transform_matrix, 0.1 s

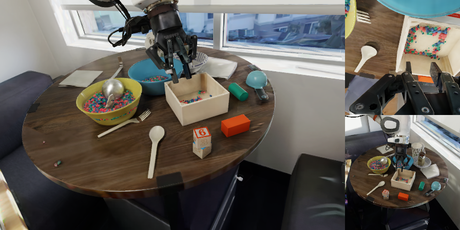R 581 -224 100, -14 -44 -89, 96 -27 -2, 35. Camera 237 -578 362, 51 60 -61, 71 -70 -10
matrix: 0.228 0.963 -0.142 0.581 0.859 -0.267 -0.437 -0.224 -0.459 -0.022 -0.888 0.100; gripper: 0.035

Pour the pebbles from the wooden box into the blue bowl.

matrix: 0.292 0.939 -0.181 0.563 0.822 -0.343 -0.454 -0.216 -0.489 -0.016 -0.872 0.101; gripper: 0.036
